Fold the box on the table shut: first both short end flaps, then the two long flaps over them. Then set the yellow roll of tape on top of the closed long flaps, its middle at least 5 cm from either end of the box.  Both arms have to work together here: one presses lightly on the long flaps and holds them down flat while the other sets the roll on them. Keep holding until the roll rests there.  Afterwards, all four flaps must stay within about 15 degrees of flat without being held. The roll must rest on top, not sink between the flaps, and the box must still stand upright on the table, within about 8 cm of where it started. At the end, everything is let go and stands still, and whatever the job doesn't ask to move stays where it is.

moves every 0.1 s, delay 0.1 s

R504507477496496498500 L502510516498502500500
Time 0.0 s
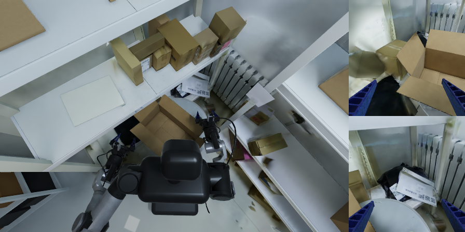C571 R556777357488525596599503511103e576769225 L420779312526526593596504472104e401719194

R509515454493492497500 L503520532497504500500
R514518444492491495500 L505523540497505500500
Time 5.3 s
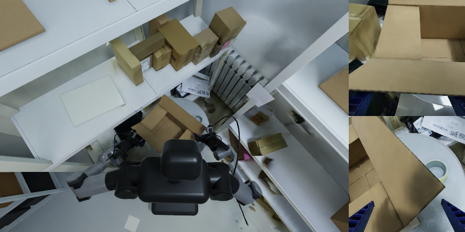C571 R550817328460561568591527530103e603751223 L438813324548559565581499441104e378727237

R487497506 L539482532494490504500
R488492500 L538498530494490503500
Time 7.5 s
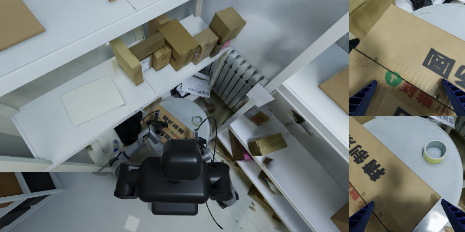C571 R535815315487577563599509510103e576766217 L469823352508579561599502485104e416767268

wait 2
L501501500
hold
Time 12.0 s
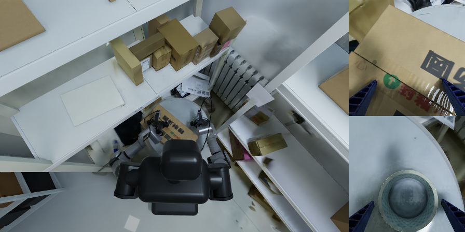C571 R555860364492582556599500514103e570768270 L470824353509578562599502484104e416767268

R501513503 L498504497
R500509502 L498504497
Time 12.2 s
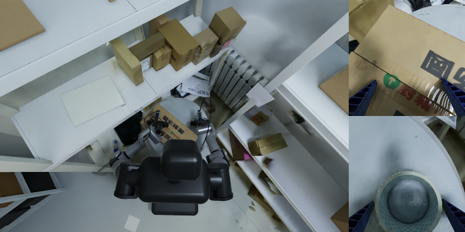C571 R555863365492583556599500514103e569767272 L470824353509578562599502484104e416767268

R500504501499499499468e501496508 L498504497
R500501500499499499468e503497505 L498504497
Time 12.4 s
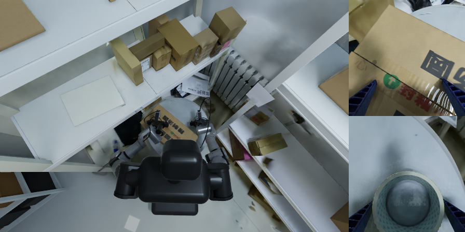C571 R555864365492583555599500514097e568767274 L470824353509578562599502484104e416767268

R503500501500500499480 L498504497
R502500500500500500486 L498504497
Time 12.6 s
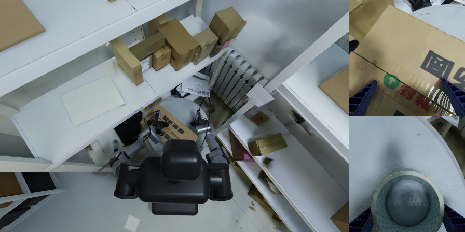C571 R555864365492583555599500515087e569766275 L470824353509578562599502484104e416767268

R502500500500500500486 L498504497
R502500500500500500486 L498504497
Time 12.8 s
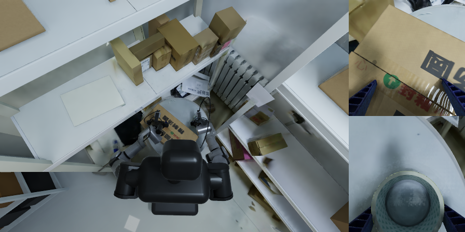C571 R554864365492583555599500515087e569766275 L470824353509578562599502484104e416767268

R501483499 L498504497
R499465497 L498505497
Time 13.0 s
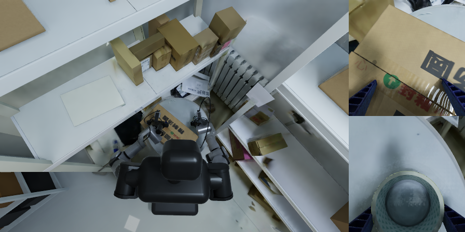C571 R555863365492583555599500515087e570766274 L470824353509578562599502484104e416767268

R493449496 L498505497
R490442493501498501490 L498505497
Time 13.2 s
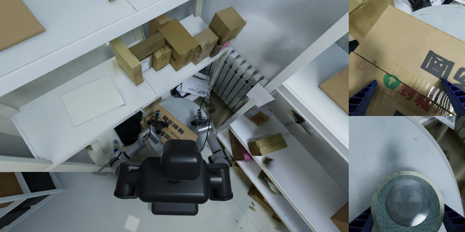C571 R555855364492584554599500514087e574767270 L470824353509578562599502484104e416767268

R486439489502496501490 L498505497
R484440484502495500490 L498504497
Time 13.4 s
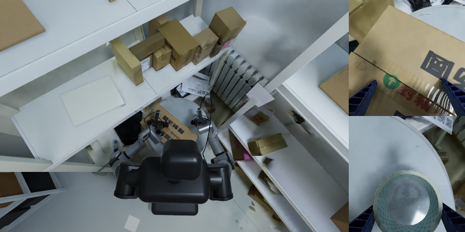C571 R553844362491584554599500516082e578767266 L470824353509578562599502484104e416767268

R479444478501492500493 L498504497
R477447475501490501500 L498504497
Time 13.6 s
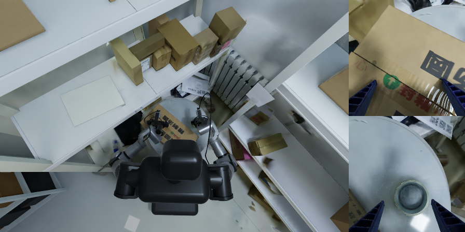C571 R549832358490583554598499520073e581767263 L470824353509578562599502484104e417767268

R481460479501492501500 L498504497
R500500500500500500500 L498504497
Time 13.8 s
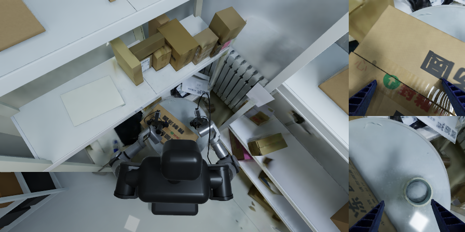C571 R544820352485583554596500527072e584766261 L470824353509578562599502484104e417767268

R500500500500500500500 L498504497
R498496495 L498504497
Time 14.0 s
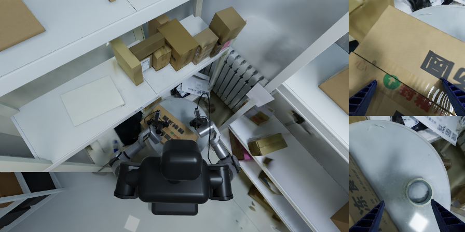C571 R545822353486583553597499526072e584766261 L470824353509578562599502484104e417767268

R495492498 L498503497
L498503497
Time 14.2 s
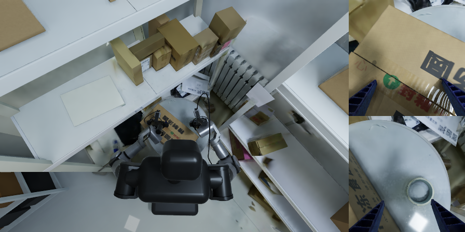C571 R544820352485583554596499527072e584766261 L470824353509578562599502484104e417767268

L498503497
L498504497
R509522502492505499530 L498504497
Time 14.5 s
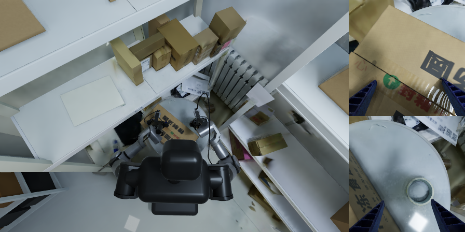C571 R544820352485583554596500527072e584766261 L470824353509578562599502484104e417767268

R519544506485510497530 L498504497
R521554508485511497519 L498504497
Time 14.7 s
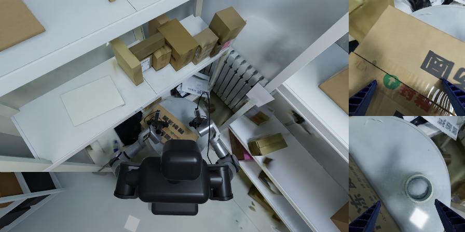C571 R547826353488587549597500523091e583766264 L470824353509578562599502484104e417767268

R518555508487509497500 L498504497
R512552506491506498500 L498504497
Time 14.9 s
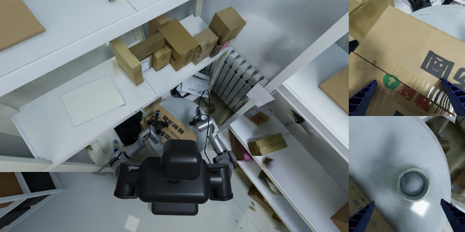C571 R552840355495592538599500514102e578765271 L470824353509578562599502484104e417767268

R507547506494503499500 L498505497
R503534503497501499500 L498505497
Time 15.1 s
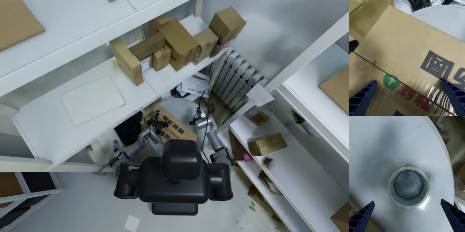C571 R553847356496593536599500512102e575765274 L470824353509578562599502484104e417767268

R501521503 L498504497
R499509502 L497504497
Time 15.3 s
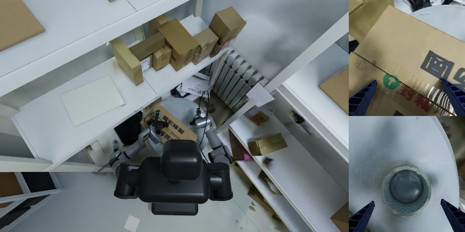C571 R554854357496594534599500511102e572764277 L470824353509578562599502484104e417767268

R499503500 L498504497
R498500500 L498504497
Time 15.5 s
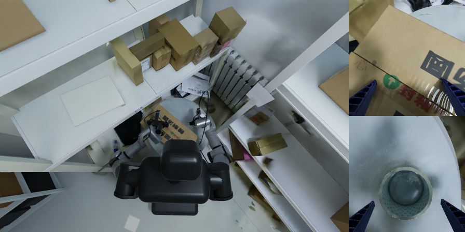C571 R554855357497594534599500511102e571764277 L470824353509578562599502484104e417767268

R498500500 L498504497
R498500500 L498504497
R498500500 L497504497
L498504497
L498504497
L498504497
R499505502499498500500 L498504497
R499509503498497500500 L498504497
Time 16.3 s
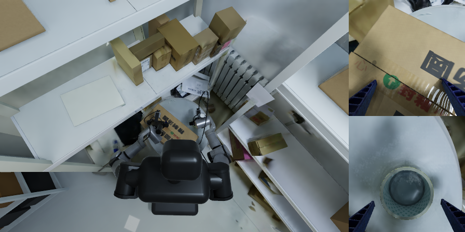C571 R553856357496594534599500513102e570764278 L470824353509578562599502484104e417767268

R500512502497497500500 L498504497
R500513502497497500500 L498504497
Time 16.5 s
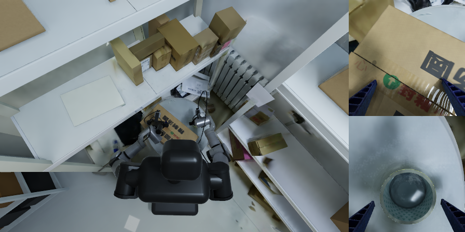C571 R553857358495595532599500515102e569763280 L470824353509578562599502484104e417767268

R500515502 L498504497
R501516502 L498504497
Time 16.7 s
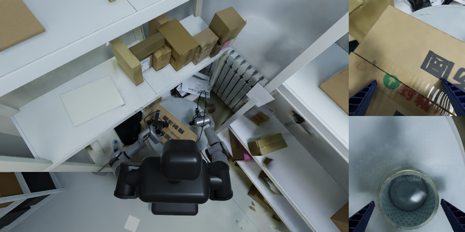C571 R553861359494595531599500517102e566761283 L470824353509578562599502484104e417767268

R501513500 L498504497
R501509500 L498504497
